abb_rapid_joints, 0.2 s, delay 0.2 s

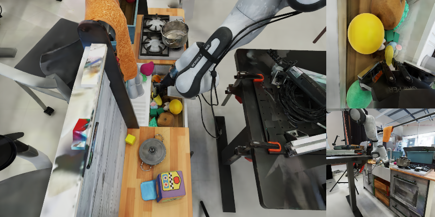R joints -36 86 26 -86 15 192 21, 667 -140 -70, 49 12 -86, 83 23 51, 27. Camera 619 362 786, 2 -46 -89, -100 -6 1
MoveAbsJ [-35.7,85.8,25.9,-85.6,15.2,192.4,20.9], vmax, fine, tool0;
g_MoveTo 27.3;

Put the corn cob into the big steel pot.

MoveAbsJ [-38.3,72.8,26.8,-99.8,17.8,193.8,21.9], vmax, fine, tool0;
g_MoveTo 0.2;
